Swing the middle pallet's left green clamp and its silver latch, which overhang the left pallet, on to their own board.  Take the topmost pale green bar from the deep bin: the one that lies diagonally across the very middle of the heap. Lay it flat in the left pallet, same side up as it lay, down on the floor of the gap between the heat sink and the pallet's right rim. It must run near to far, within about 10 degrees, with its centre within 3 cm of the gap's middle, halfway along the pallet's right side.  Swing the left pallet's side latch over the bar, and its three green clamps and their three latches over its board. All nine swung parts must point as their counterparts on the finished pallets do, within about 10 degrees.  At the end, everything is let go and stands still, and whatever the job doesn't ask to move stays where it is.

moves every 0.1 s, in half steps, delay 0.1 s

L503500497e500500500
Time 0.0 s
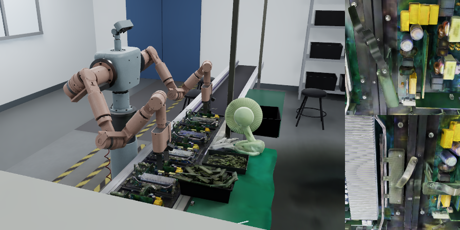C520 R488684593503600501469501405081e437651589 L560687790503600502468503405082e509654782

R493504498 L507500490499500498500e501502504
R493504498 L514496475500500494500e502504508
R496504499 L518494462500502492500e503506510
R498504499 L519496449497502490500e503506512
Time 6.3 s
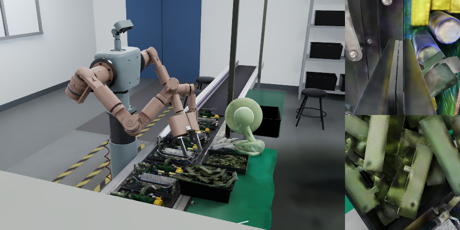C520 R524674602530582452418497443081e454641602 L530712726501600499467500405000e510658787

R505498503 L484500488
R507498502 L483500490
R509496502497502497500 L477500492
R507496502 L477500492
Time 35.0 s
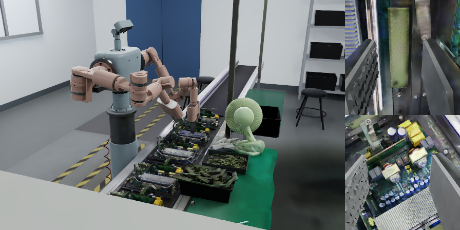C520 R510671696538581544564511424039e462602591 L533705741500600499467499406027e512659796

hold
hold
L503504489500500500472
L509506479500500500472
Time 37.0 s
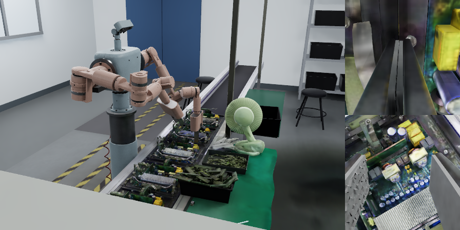C520 R510671696538581544564511424039e462602591 L538717729501600498467499406000e513657792

L521500521
L518500518
L510500520
L501500527
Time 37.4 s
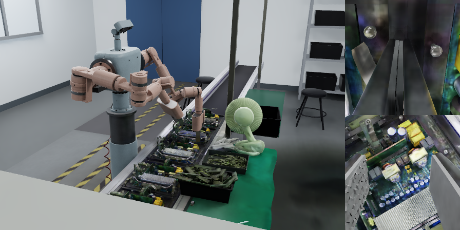C520 R510671696538581544564511424039e462602591 L541718733501600499467499406000e514657795

L498500530
L497502526
L488502522
L481500520
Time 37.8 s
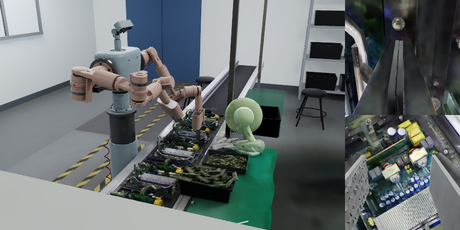C520 R510671696538581544564511424039e462602591 L541718737501600499467499406000e514658798

L478502519
L482502516
L478502510
L473500506
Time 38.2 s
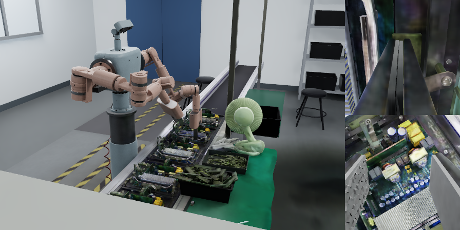C520 R510671696538581544564511424039e462602591 L537717741501600499467499406000e512661802

L470500504
L478502502
L488502501
L492500500
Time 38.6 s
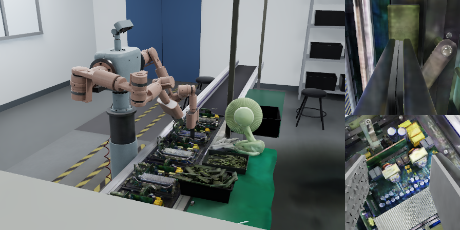C520 R510671696538581544564511424039e462602591 L532718742501600499467499406000e510663802

L496488501
L501478502
L504472501
L504470501
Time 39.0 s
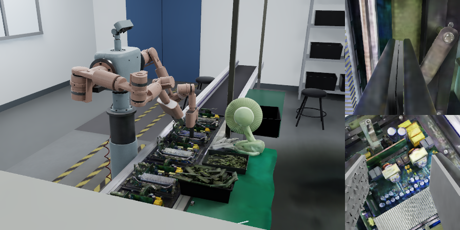C520 R510671696538581544564511424039e462602591 L531716743501600500467500406000e510663802

L504470499e501494483
L504470499e501494483
L504470499
L504472501
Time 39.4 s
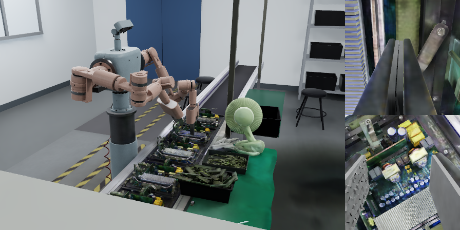C520 R510671696538581544564511424039e462602591 L532709743501600500467500406000e511661800

L502472501500500500540
L501470502500500500540
L499470502500500500540
L499470502500500500540
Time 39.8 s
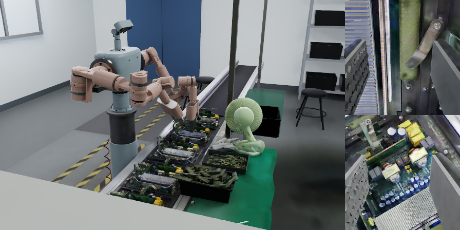C520 R510671696538581544564511424039e462602591 L532703744501600500467500406046e513659798

L498478501500500500529
L500490500500500500509
hold
hold
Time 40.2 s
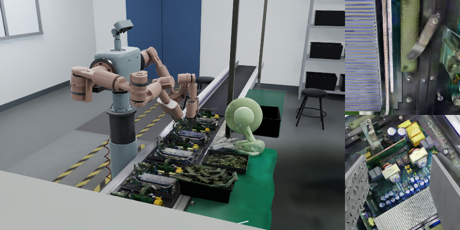C520 R510671696538581544564511424039e462602591 L532700744500600500467500406081e514658797

hold
L500500500500502500500e501500502
L499502502501506502500e501500504
L496504509501512504500e502500508
L495504512501518504500e505498509
L494506516504522505500e506498513
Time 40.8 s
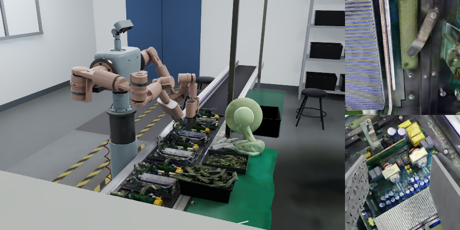C520 R510671696538581544564511424039e462602591 L531700745499600500460499408081e514658797

L491508519504526507500e508496514
L490508524503532510500e507496519
L489508526501536512500e508498521
L487508529501538512500e508496523
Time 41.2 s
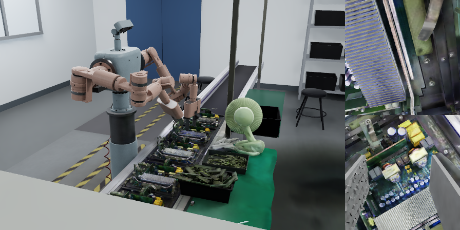C520 R510671696538581544564511424039e462602591 L529701748494600502444499417081e515658800

L486508533501540512500e511494524
L485508535500544515500e511494526
L483506536499546517500e512492528
L482504538499548519500e512490528
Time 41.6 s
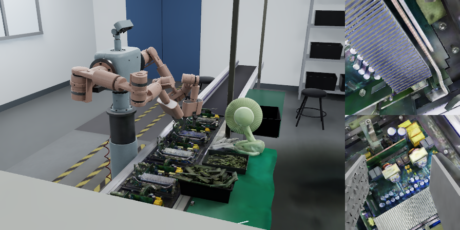C520 R510671696538581544564511424039e462602591 L526703755484599506418491443081e517657805

L482502540497548519500e512490528
L482500540495548520500e511490530
L480500541491550521500e511490532
L480498541490550522500e511490532
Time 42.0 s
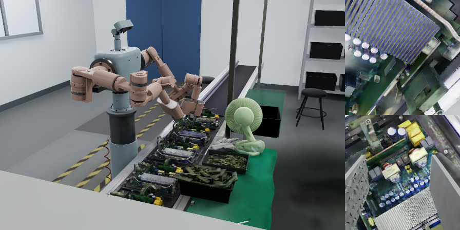C520 R510671696538581544564511424039e462602591 L521704763474596511405476478081e520655811

L480494541490548524500e511488532
L480492539488546524500e511488530
L480490539486544523500e509488533
L480488539484544523500e509488533
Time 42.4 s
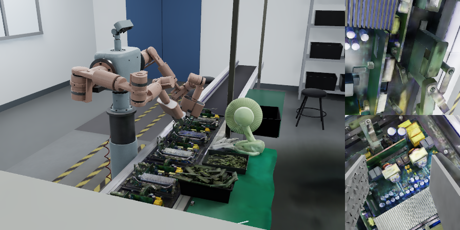C520 R510671696538581544564511424039e462602591 L516702771462591515410460516081e522652817

L481488536484542523500e509486531
L481486535484540523500e508486529
L482484532481538522500e508488527
L483484530481534520500e506488527
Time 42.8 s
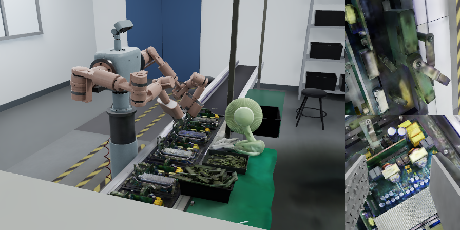C520 R510671696538581544564511424039e462602591 L512699778452586517428450549081e524650823

L483484528483530519500e505488526
L484484525483528519500e505488524
L488484522482526518500e504490522
L489486520483522515500e504490520
